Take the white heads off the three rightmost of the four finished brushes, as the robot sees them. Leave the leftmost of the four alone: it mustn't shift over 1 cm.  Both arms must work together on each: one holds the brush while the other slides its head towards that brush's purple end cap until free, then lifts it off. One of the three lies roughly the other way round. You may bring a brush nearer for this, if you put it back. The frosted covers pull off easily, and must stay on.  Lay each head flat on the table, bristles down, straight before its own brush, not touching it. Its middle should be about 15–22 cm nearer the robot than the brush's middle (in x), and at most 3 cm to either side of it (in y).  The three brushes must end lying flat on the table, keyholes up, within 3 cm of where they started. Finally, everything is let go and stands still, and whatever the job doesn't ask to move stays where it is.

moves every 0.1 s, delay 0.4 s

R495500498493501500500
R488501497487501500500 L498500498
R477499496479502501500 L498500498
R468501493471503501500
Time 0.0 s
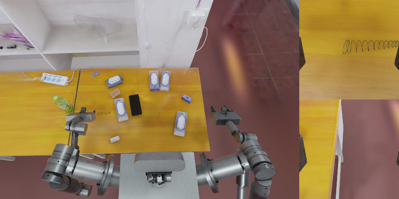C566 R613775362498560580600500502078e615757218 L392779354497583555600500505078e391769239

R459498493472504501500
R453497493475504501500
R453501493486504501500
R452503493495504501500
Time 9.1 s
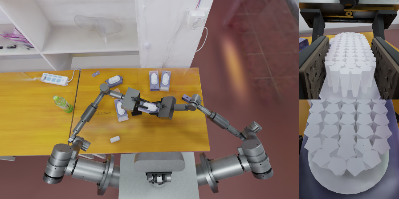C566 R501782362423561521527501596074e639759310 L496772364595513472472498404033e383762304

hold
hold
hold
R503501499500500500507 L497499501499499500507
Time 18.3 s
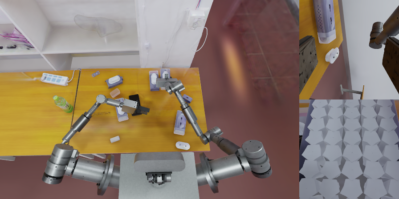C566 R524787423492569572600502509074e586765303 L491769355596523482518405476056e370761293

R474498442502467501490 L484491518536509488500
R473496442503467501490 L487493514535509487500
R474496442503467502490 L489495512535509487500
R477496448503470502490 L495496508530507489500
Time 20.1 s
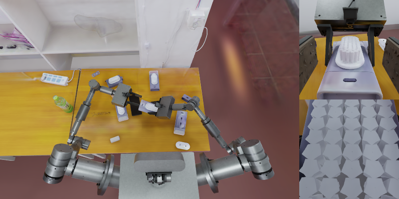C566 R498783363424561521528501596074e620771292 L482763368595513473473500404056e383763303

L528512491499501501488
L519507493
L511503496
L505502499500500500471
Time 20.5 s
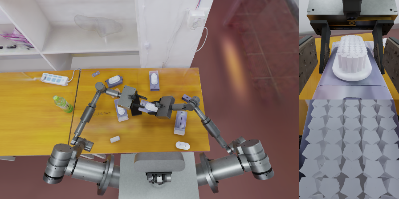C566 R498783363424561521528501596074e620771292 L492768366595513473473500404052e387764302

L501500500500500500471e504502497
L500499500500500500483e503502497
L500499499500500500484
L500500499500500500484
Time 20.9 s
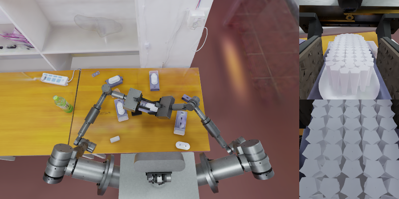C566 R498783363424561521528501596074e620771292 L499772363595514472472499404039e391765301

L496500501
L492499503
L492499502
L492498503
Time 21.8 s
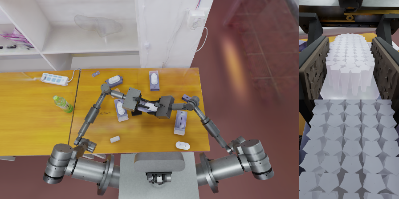C566 R497781363423560521527501596074e620771293 L497770363595513471471499404033e391765301

L504492499
L502495499
hold
hold
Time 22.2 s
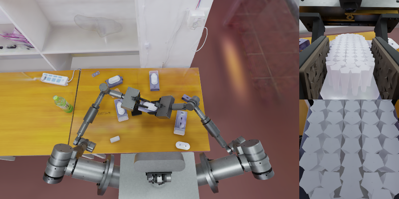C566 R498782363423561522527500596074e620771293 L496770364595514472472499404033e390765301

hold
R503502499500500500507 L496499501499499500507
R507504497 L492498502497499501500
R514507497 L485496505494499502500
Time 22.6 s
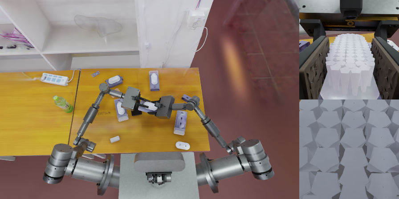C566 R498782363423561522527500596074e620771292 L496768364595514472472499404033e390765301

R520509496 L479495507491499503500
R524511508499508500500 L479496507485497505500
R526510519499514499500 L480497507479494507500
R524508536498522499500 L489500505471491510500
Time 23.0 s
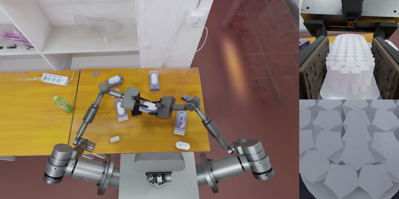C566 R500783363423561521527500596075e622771291 L495768364595514472473496404034e389765301

R522506551497530499500 L497503504465490513500
R520504558497533498500 L502505503462488513500
R519503561497534498500 L506507502460487513500e501505490
R519502562498534498500 L510510503460487512500e505506490
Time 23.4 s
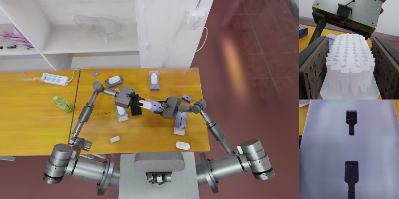C566 R512789371431563536547502588075e622772284 L486766368596515476484459410034e384764301

R518502561498534498500 L512510504460486511500
R518502560497534499500 L514512504459485510500
R518502560497534499500 L516514504459484509500
R515505554498529498500 L519516505459484508500
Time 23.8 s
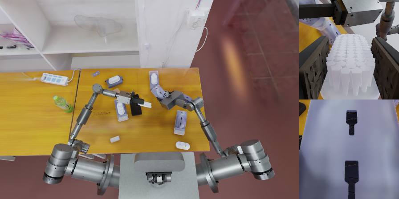C566 R520790395455566560581503558075e608773284 L488769369596520483507417445034e382764298

R512510547498525498500 L521517506460484508500
R508519532499518499500 L524518507460484507500e518505497
R504527519500510499500 L525518507459483506500e522506496
R502525509500504500500 L529519508459482504500
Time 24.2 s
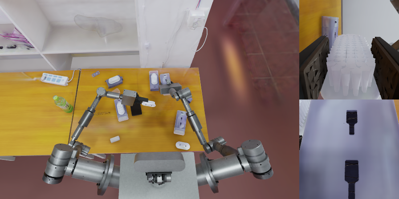C566 R529793424495570571600502505075e584767297 L495774372597525493526405519034e384766296

R500522502 L531521509460482504500
R501514500 L533522509462482503500
R501507500 L535523510464482502500
R500503500500501500514 L536524509473485502500
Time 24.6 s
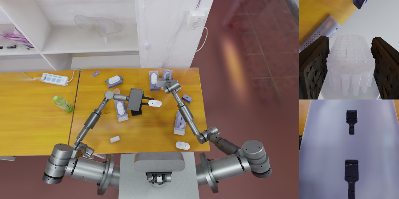C566 R531802433509571570599500487075e577761307 L504782375596530500521435573034e390767295

L536523510482488502500
L529522507490493502500e528499502
L522520505497497501500e522499502
R500493500e505500504 L513516503
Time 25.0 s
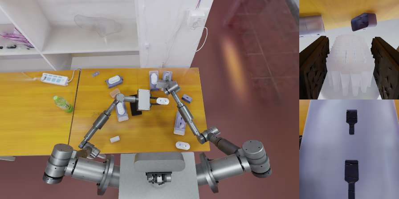C566 R531806434509571570599501486076e577761307 L518792380594534508497486599034e400768296

R500486500e505499505 L504513501
R499472500 L501509500
R496459500500499500500 L501505500
R480464500500495500500 L500502500500500500539
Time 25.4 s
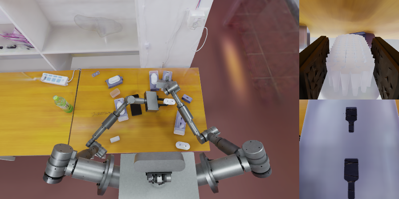C566 R531807433510571569599500486078e577761307 L530804382592538511488499599034e410768298

R467473499500492500500 L500500500500500501539
R455486498500490500500 L500499500500500500520
R448498498500489500500
R460500498500491499500
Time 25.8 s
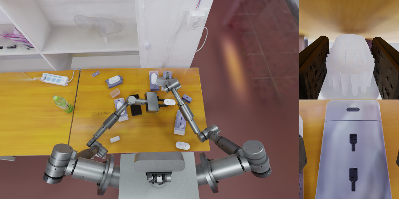C566 R529794434509571570599501487078e577760310 L530806383592538511488500599043e411768298

R475501499500494499500 Le495499503
R488501499 Le495499503
R497500499
hold
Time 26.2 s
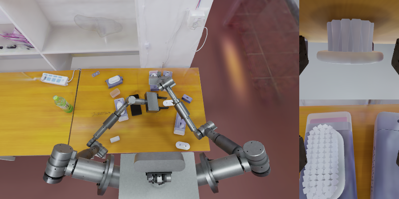C566 R511789432499571570600501501078e572756312 L530806383592538512488499599072e411768298

hold
R500502501 L497493500
R500504500 L494486499
R500507500 L487479491
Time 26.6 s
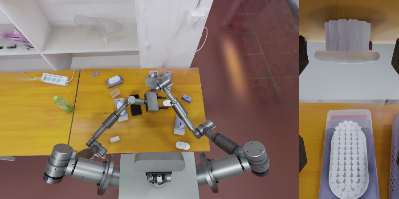C566 R506790432496571570600501505078e570755313 L529806383592538512487499599072e410767298

R499510500501499500500 L481473484
R498512500 L478482467
R498512500500500499500 L476492452
R499508500 L481497458
R499505500 L486500471e493506467
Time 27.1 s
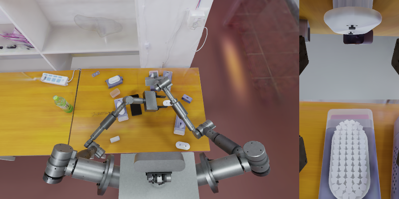C566 R505791432495570571600500507078e570755313 L525796380592537512487500599072e405769293

R500502500e505501503 L493501485e499503481
Re505501503 L499501495
hold
hold
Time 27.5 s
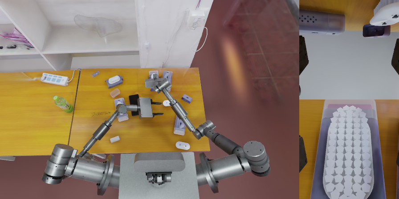C566 R506796432496571571600499506078e570755313 L517793364592538512487499599072e398772280

hold
hold
hold
R501503501 L495498501
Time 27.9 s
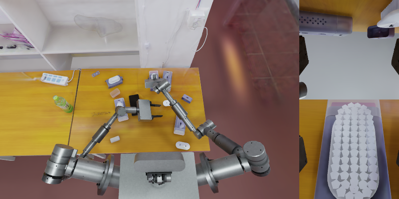C566 R505797432496571571600499507078e571755313 L517793362592538512487500599072e398773277

R501506502 L490495503
R501511501 L480489505502503499500
R501514500 L472485506503505498500
R500516500 L467482509508507498483
R500517500 L465480509514510498483
R500513500 L466480509523512498494
R500509500 L469481508531515497500e486495509
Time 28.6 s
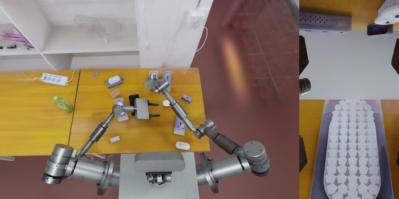C566 R505799432496571571600500507078e571755313 L511790363593537509491498600072e394772278

R500504500500500500477 L472482507536517497500e490496510
R500501500500500500477 L475482507540517496500
R500500500500500500482 L477483506541517495500
R500500500500500500482 L479484505541517495500
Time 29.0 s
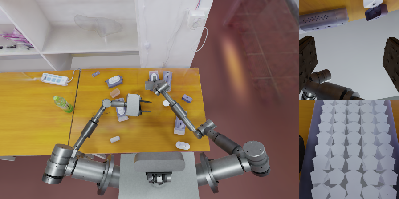C566 R505805433496570571600500506078e571755313 L495781366595531502510462592056e384769284

R500494500500500500482 L483485504541516494500
R500487500 L485486504541516493500
R500475497500499500490 L487487503542516492500
R500465494500497500490 L489487503542515491500e508500510
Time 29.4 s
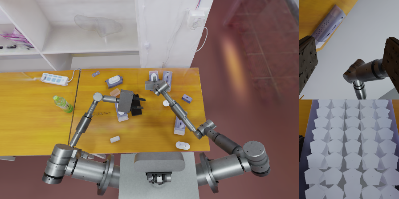C566 R505805433496570571600499506074e571756313 L485773368596527495526415545056e381767288

R498465480501489501490e517514489 L491489503541514491500e511501509
R497471466502483501490e528523478 L493489502541514490500
R497483450502475502490 L495491501541513489500
R495491438502469502490 L496492501541513488500
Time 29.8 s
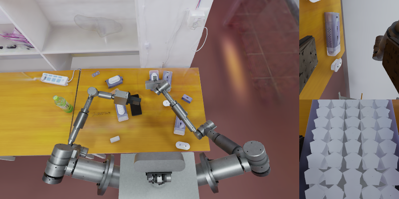C566 R505797431495571570600499508074e574758310 L479768370597522488519405476056e380766293

R497497433502468503490 L497493500541513488500
R497497432502467503490 L499494501541512487500
R498497432503466502490 L503497499534510488500
R498497432503466502490 L506498498527508490500
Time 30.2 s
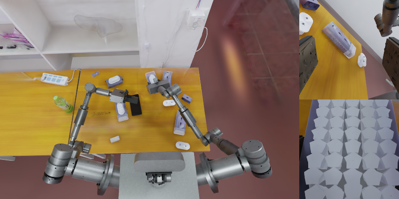C566 R503786411467568566590501544074e588766301 L476764370596518481496439421056e384765297

R497496439502470502490e539500489 L510499497518505494500e515502502
R498496446502473502490e529498493 L513500496509503497500e514503500
R498497462501482502490 L511501496504501498500
R500499477500489501490 L507501498
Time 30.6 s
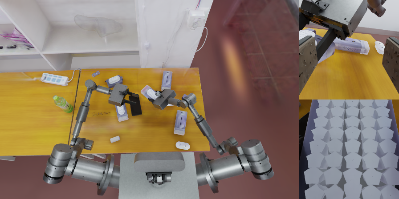C566 R502784381435563542555502583074e610772291 L477763370596515474475492403056e387765301

R500500490501494500490 L504500499
R500500498
hold
hold
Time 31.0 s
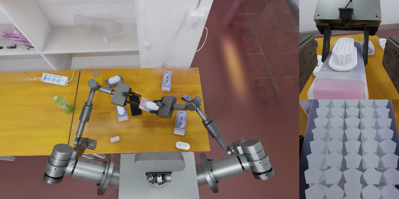C566 R501783363424561522529501596074e620771290 L481762369596513474473500404056e391766301

hold
L505504498
L511509496499501500500
L522516491
L531521489498500500500
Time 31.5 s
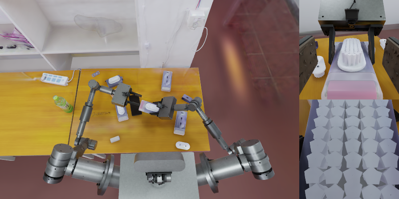C566 R501783362423561521527501596074e621771290 L481762369596513474473501404056e392766301

L531518488498500500488
L528514489499501500488
L519508493
L511503496
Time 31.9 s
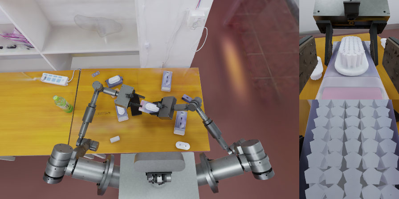C566 R501783362423561521527501596074e621771290 L490768366595513473473499404056e396767299

L505501499500500500471
L502501500500500500471
L501500500500500500484
L500500499500500500484
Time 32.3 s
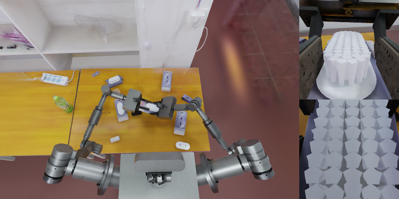C566 R501783362423561521527501596074e621771290 L498773363595513472472497404045e400768297

L500500499500500500484
L504500499
L508501497
L509501497
L508501497
L508500496
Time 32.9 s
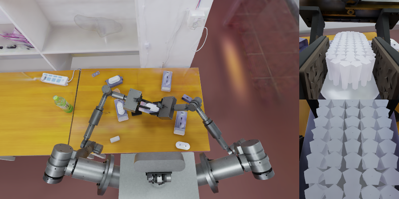C566 R501783362423561521527501596074e621771290 L499773363595513473473498404033e401768297

L507500497
L501497500
L497494501
L497492500
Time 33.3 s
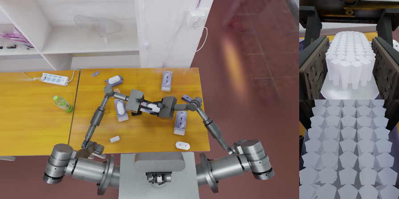C566 R502783363424561521527500596074e622771290 L503774362595513473473498404033e403769297

L498491500
L500495500
hold
hold
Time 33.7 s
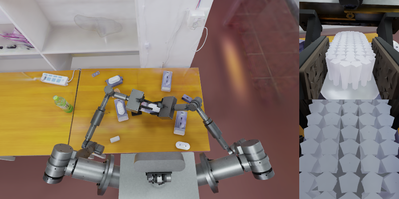C566 R502783363424561521527500596074e622771290 L503772362595513473473498404033e403769297

hold
R503501499500501500507 L494499502500500500507
R506503498 L488497504
R513507497 L476495507501500500500
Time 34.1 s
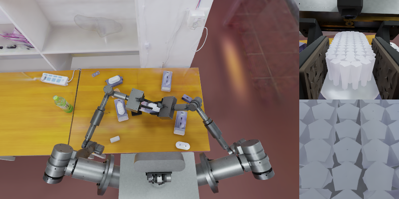C566 R502783363424561521527500596074e622771289 L503770362595513473473498404033e402768297

R519509496 L467494510502500500500
R519510506499506500500 L466493510507498501500
R517510517498511499500 L469492507512497502500
R510507535498519498500 L480493500520494504500
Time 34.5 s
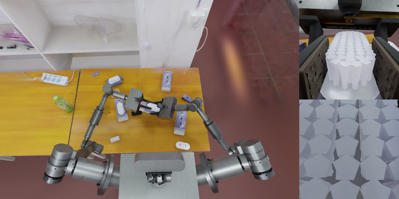C566 R503783362423560522527500596075e623771288 L498769363595513472472498404034e400768297

R503504550498525498500 L490494495526492505500
R497502559498528498500 L496496493530492506500
R495502564498530498500 L500498493532492508500
R494500565498531498500 L501500493533493510500e503508460
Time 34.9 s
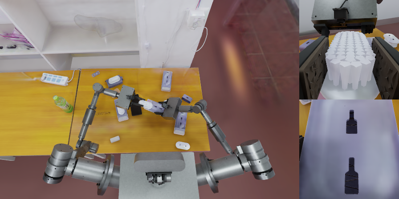C566 R511788367428562530540501592075e624772284 L486766366596519478476512404034e394768296

R494500565498531497500 L502501494533494511500e505506460
R493500563498530497500 L504503497532495512500
R494499563498530498500e440473538 L504505499532496514500
R494506554498526498500 L505508501532498516500
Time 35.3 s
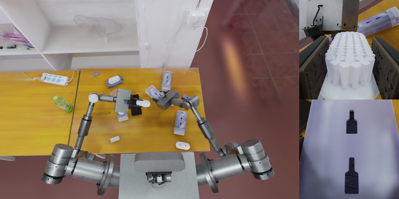C566 R510789394449566556575502566075e604772288 L485764364594535503482553417034e390771281

R494512545499521498500 L507510503532499517500
R495518530500513499500 L509513505531501518500
R497526516500507499500 L509516506529502519500
R500525507500504499500 L511518509529504521500
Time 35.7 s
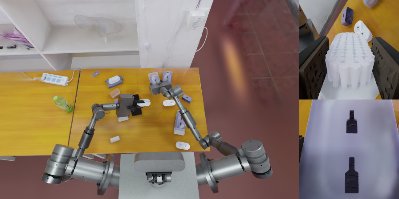C566 R508791421482570569597501524075e579764301 L486765363583546530472582451034e392773267

R500520502 L513521512529505522500
R500513500e506501504 L514524514529506523500
R500506500e506500505 L515527515529507525500
R500503500500500500514 L517529518529509525500e498500515
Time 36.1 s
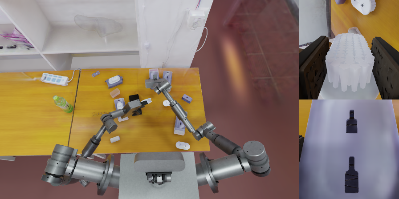C566 R506800432496570571600499506075e570756311 L490770366570550552446584492034e391772259

L518531520528510525500e500500519
L518533521525509524500
L520534521522508521500
R500492500 L516530516516506514500
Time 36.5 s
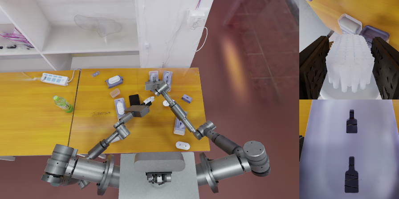C566 R505805432496570571600499506076e571756312 L497784374556547569419548534034e392772261

R500484500 L512526511511504509500
R506472498 L507520506505502505500
R512463496 L503514502e503500502
R527466490 L500509501
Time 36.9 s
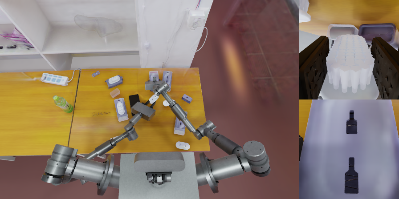C566 R506805432497571571600499506078e571756312 L504799383550540576415506553034e395773266

R538470484 L500505501
R549477480e531520483 L500502500501500500539
R555482479e534520481 L500500500501500500539
R553486480 L501500500500500500520
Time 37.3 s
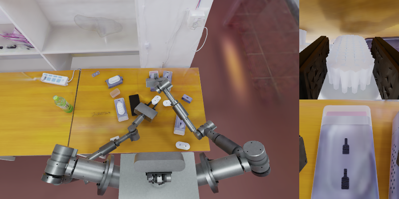C566 R510789430496570571600499507078e575758310 L507805384550539577416500555034e399773266

R548487481
R534492487
R522496492
R510498496
